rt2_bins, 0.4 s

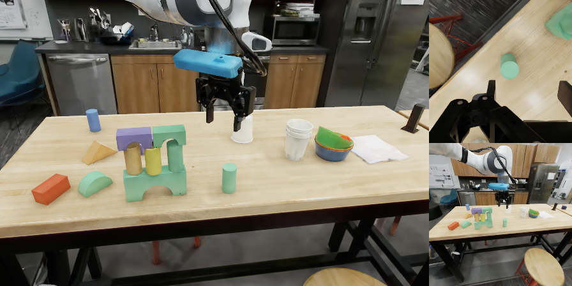R 532 -450 202, 0 -2 -100, 49 87 -2, 71. Camera -56 -476 487, 87 7 -50, 9 -100 3

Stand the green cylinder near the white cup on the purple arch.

0 128 121 97 128 129 161 46
